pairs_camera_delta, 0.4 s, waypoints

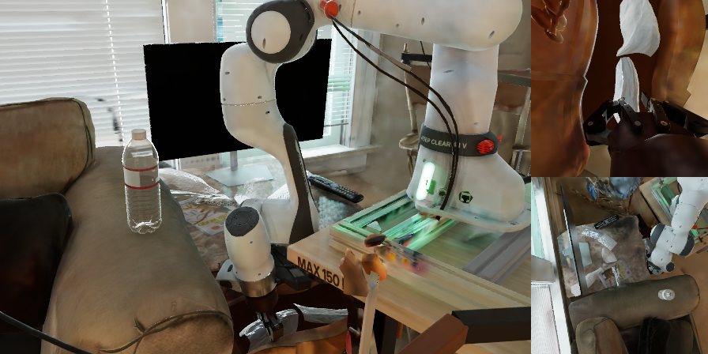R 12 367 1024, 17 83 54, 43 43 -79, 44. Camera 781, 0 -93 -36

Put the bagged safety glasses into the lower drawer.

position x=+1 y=+1 z=-3 rotation rx=-0.1 ry=-0.2 rz=+0.5 grip=+11
